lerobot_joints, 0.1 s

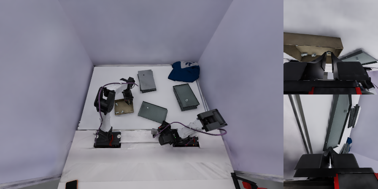R joints 104 74 11 -9 57 -9, 108 -145 22, 76 37 -53, 55 5 83, 0. L joints -25 113 79 -58 0 -41, 284 147 37, -4 1 -100, 27 -96 -3, 18. Camera -167 40 969, 50 -1 -87, -1 -100 0
{"right_j1.pos": 104.4, "right_j2.pos": 74.2, "right_j3.pos": 10.5, "right_j4.pos": -9.1, "right_j5.pos": 56.9, "right_j6.pos": -9.4, "right_grip.pos": 0, "left_j1.pos": -25.0, "left_j2.pos": 113.1, "left_j3.pos": 79.1, "left_j4.pos": -58.4, "left_j5.pos": 0.1, "left_j6.pos": -40.8, "left_grip.pos": 20}

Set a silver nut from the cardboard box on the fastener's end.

{"right_j1.pos": 104.0, "right_j2.pos": 75.0, "right_j3.pos": 10.4, "right_j4.pos": -8.6, "right_j5.pos": 56.3, "right_j6.pos": -8.8, "right_grip.pos": 0, "left_j1.pos": -27.8, "left_j2.pos": 109.5, "left_j3.pos": 84.8, "left_j4.pos": -66.2, "left_j5.pos": 0.0, "left_j6.pos": -50.0, "left_grip.pos": 0}
